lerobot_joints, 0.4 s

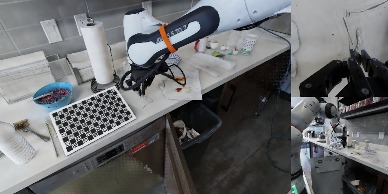R joints 11 38 11 -83 -9 122 29, 683 242 57, 2 -1 -100, 9 100 -1, 17. Camera 167 508 525, 66 -37 -65, -52 -85 -5
{"j1.pos": 11.0, "j2.pos": 37.8, "j3.pos": 11.5, "j4.pos": -82.7, "j5.pos": -9.5, "j6.pos": 121.5, "j7.pos": 29.3, "grip.pos": 19}

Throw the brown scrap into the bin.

{"j1.pos": 10.0, "j2.pos": 36.4, "j3.pos": 12.5, "j4.pos": -83.0, "j5.pos": -8.7, "j6.pos": 119.6, "j7.pos": 28.8, "grip.pos": 0}
